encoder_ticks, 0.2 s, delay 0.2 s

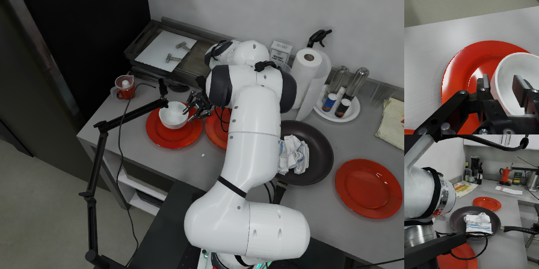R joints 17 63 5 -80 41 107 19, 481 371 115, -61 52 -60, 49 84 23, 34. Camera -210 11 1162, 50 21 -84, 40 -92 0
2242,2763,2107,1135,2520,3266,2268,34

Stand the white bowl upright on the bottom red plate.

2217,2728,2099,1148,2505,3215,2281,34
